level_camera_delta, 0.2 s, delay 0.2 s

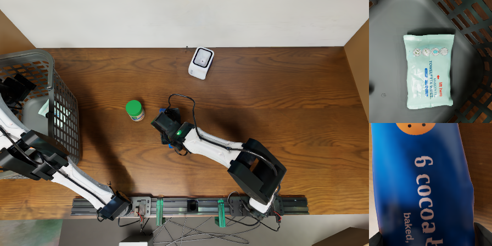R -57 819 268, -20 90 39, 97 13 20, 56. L -576 658 340, -19 92 34, 53 -19 82, 96. Camera 871, 0 94 35, 100 0 0

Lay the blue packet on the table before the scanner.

R483507501509506490497 L495553506488504507501
